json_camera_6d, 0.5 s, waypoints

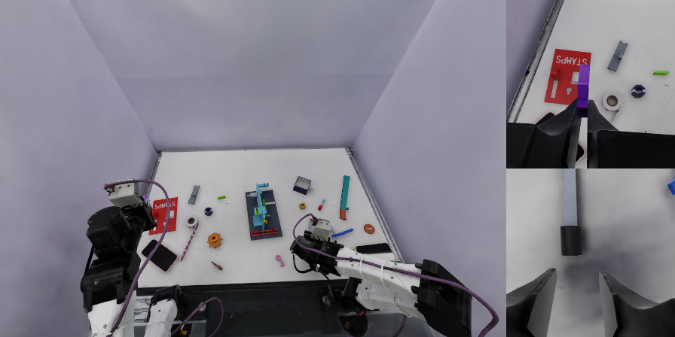R 238 326 812, 22 -2 98, 96 21 -21, 43. L -325 121 609, -22 -48 85, 97 -19 15, 8. Camera 878, 0 -62 -79
{"right": {"position": [0.238, 0.326, 0.812], "rotation": [0.198, -0.978, -0.068, 0.955, 0.208, -0.210], "gripper": 0.043}, "left": {"position": [-0.325, 0.121, 0.609], "rotation": [-0.094, -0.853, -0.513, 0.970, -0.195, 0.146], "gripper": 0.008}}

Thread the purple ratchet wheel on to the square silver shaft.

{"right": {"position": [0.230, 0.314, 0.806], "rotation": [0.220, -0.969, -0.114, 0.954, 0.238, -0.179], "gripper": 0.043}, "left": {"position": [-0.325, 0.121, 0.609], "rotation": [-0.092, -0.856, -0.509, 0.970, -0.192, 0.148], "gripper": 0.000}}
